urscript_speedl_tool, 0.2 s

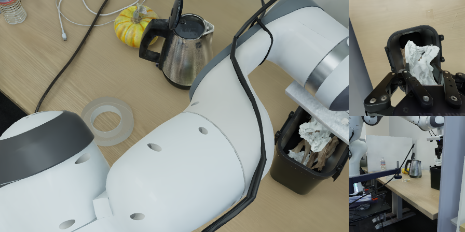R 293 755 399, 0 100 0, -67 -1 74, 53. Camera 965, 0 88 48, 100 0 0

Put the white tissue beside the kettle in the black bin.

speedl(in_tool([0.001, 0.002, 0.041, 0.00, 0.00, 0.00]), a=5)
rq_move(216)
